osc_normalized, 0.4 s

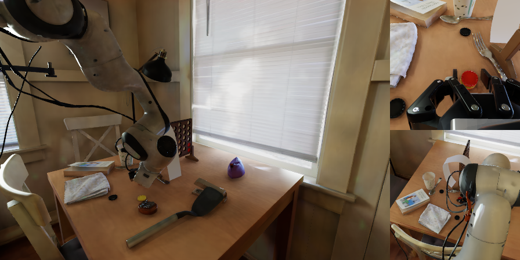R 571 207 30, 14 77 -63, 98 -18 0, 48. Camera 184 -509 429, 69 69 -23, 70 -71 0

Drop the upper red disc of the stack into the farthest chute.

[0.000, -0.002, 0.001, 0.000, 0.000, 0.000, -0.09]
